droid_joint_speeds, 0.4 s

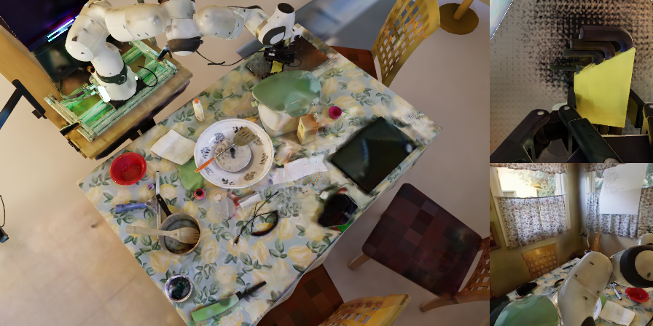R joints 31 72 38 -71 -46 127 -41, 392 613 37, -2 0 -100, -87 -49 2, 50. Camera 1058 -374 1369, -29 33 -90, 75 66 0

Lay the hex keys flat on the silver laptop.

[0.00, 0.01, 0.00, -0.01, -0.01, 0.02, -0.01, 0.88]
